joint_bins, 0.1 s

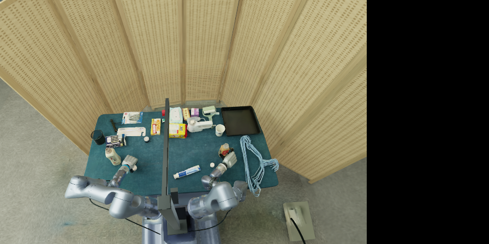R joints 17 -119 33 -78 -44 97 -8, 409 -341 86, 94 28 -22, 28 -96 -1, 50, tips -12 90 133, -20 134 150, -25 79 87, -35 84 69, -49 88 54. L joints -24 -73 -13 -105 48 41 62, 317 320 37, -5 1 -100, 97 -22 -5, 38, tips -13 83 134, -2 116 159, 12 71 99, 28 78 86, 43 81 74. Camera -168 -49 1384, 54 0 -84, -3 -100 -2

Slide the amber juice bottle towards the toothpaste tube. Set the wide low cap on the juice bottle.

133 130 116 126 128 128 131 0 128 128 128 128 128 128 128 128 128 128 128 128 128 128 128 107 126 127 118 93 143 139 89 128 128 128 128 128 128 128 128 128 128 128 128 128 128 128
